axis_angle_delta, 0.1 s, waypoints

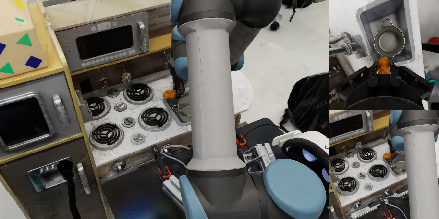R 659 -89 69, 8 0 -100, -96 26 -8, 34. Camera -175 344 923, 64 -29 -71, -41 -91 0

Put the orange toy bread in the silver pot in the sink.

position: -3.3 -6.4 -1.4; rotation: 0.05 1.00 -0.04 1.4; gripper: 0.0
